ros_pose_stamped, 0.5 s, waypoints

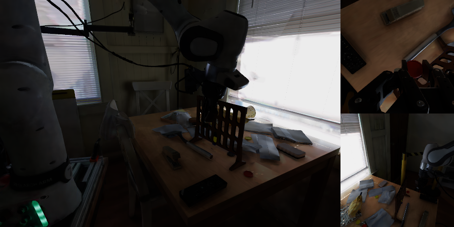R 482 137 196, -7 30 -95, 20 94 28, 31. Camera 260 -430 422, 15 94 -31, 99 -16 0
pose: {position: {x: 0.4816, y: 0.1367, z: 0.1961}, orientation: {x: -0.095, y: -0.983, z: -0.149, w: 0.050}}
gripper: {position: 0.0313}

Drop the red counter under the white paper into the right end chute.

pose: {position: {x: 0.5606, y: 0.1311, z: 0.2625}, orientation: {x: 0.105, y: -0.980, z: -0.090, w: -0.145}}
gripper: {position: 0.0197}
